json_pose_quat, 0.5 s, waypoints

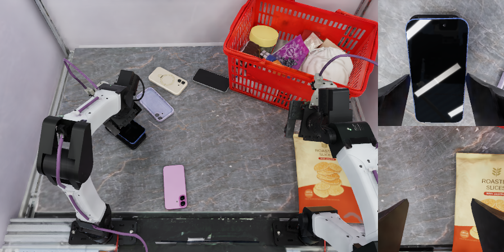R 259 -284 183, 64 3 -77, -7 -99 -9, 83. L 355 278 61, 30 39 -87, 79 -62 0, 72. Camera -163 13 957, 49 3 -87, 1 -100 -3
{"right": {"position": [0.259, -0.284, 0.183], "rotation": [0.032, -0.939, 0.049, -0.339], "gripper": 0.083}, "left": {"position": [0.355, 0.278, 0.061], "rotation": [0.112, -0.870, -0.424, -0.227], "gripper": 0.072}}

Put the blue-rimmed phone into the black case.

{"right": {"position": [0.259, -0.283, 0.183], "rotation": [0.035, -0.938, 0.052, -0.342]}, "left": {"position": [0.355, 0.282, 0.039], "rotation": [0.115, -0.873, -0.416, -0.226], "gripper": 0.058}}
